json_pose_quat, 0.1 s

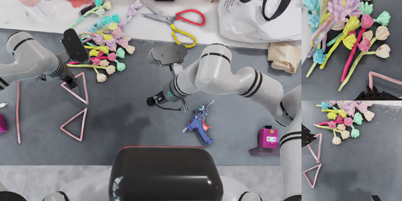R 234 -4 102, -12 36 -93, 29 -88 -37, 0. L 328 273 41, 5 3 -100, -86 -50 -5, 6. Camera 143 3 854, 13 0 -99, 0 -100 0
{"right": {"position": [0.234, -0.004, 0.102], "rotation": [0.188, -0.970, -0.153, 0.030], "gripper": 0.000}, "left": {"position": [0.328, 0.273, 0.041], "rotation": [0.023, -0.866, 0.499, -0.013], "gripper": 0.006}}

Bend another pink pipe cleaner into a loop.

{"left": {"position": [0.329, 0.281, 0.035], "rotation": [0.026, -0.857, 0.514, -0.011], "gripper": 0.000}}
